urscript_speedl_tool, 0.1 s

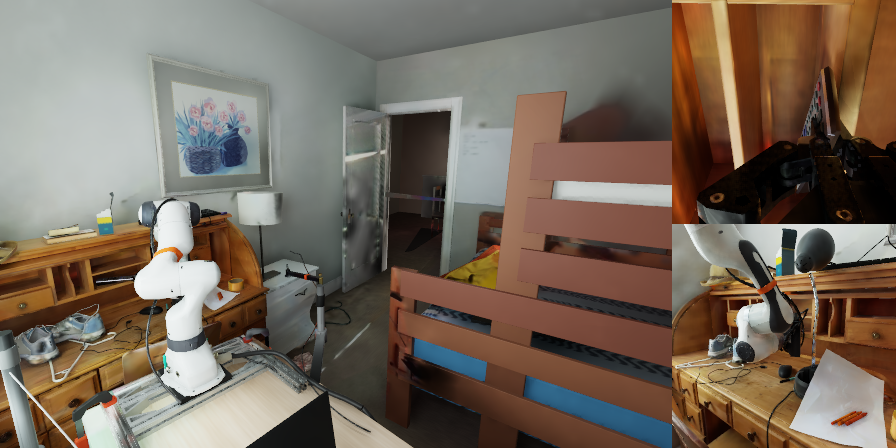R -1040 630 1572, -90 -1 43, -1 100 0, 11. Camera 971, 0 21 98, 100 0 0

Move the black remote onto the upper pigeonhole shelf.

speedl(in_tool([-0.001, -0.057, -0.014, 0.00, 0.00, 0.00]), a=5)
rq_move(255)
